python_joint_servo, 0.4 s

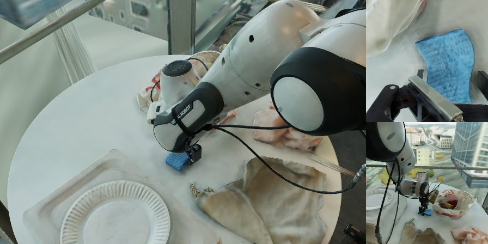R joints 8 60 -4 -88 -4 149 -86, 677 52 14, 1 -8 -100, -99 -12 0, 69. Camera 139 389 813, 59 -37 -72, -53 -85 0
arm.servo_j([0.145, 1.049, -0.067, -1.531, -0.075, 2.606, -1.509])
arm.gripper.move(0.069)

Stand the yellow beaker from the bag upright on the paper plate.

arm.servo_j([0.149, 0.987, -0.068, -1.576, -0.076, 2.591, -1.508])
arm.gripper.move(0.068)
